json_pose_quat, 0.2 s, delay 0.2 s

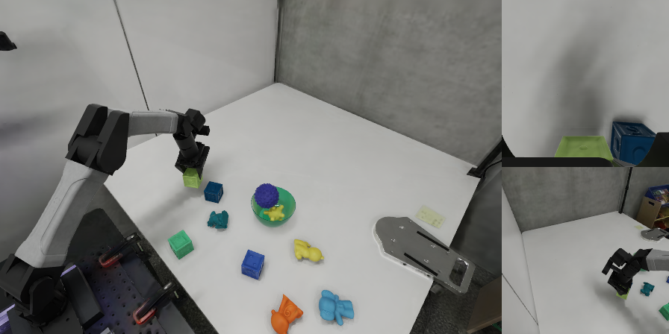R 481 177 90, 23 13 -96, 55 -83 2, 48. Camera 168 -418 741, 52 50 -69, 70 -71 1
{"arm": {"position": [0.481, 0.177, 0.090], "rotation": [0.031, -0.949, -0.286, -0.132], "gripper": 0.048}}

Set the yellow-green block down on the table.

{"arm": {"position": [0.465, 0.236, 0.087], "rotation": [0.041, -0.950, -0.257, -0.171], "gripper": 0.042}}
